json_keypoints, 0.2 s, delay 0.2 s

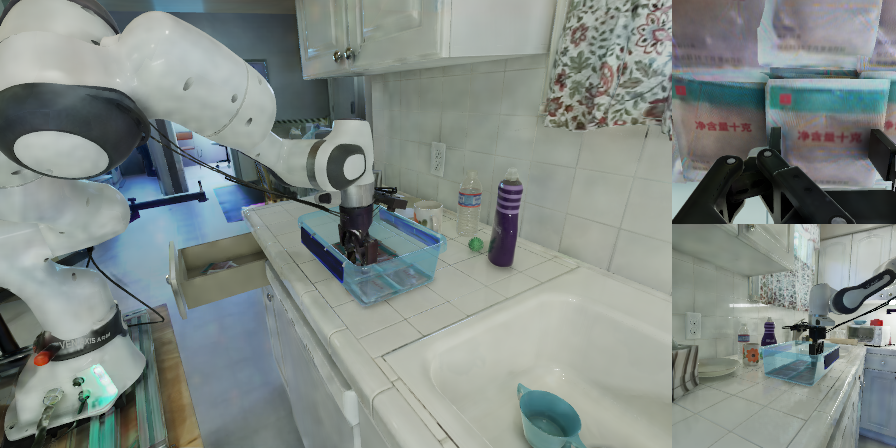R 551 -120 31, 0 0 -100, -9 -100 0, 65. Camera 156 -695 438, 47 79 -38, 84 -53 -7
{"arm": {"points": [551.4, -120.5, 150.9, 554.9, -78.1, 31.0, 547.5, -162.4, 30.8]}}

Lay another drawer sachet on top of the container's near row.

{"arm": {"points": [550.3, -115.9, 146.0, 555.8, -77.7, 26.4, 548.9, -152.4, 25.7]}}
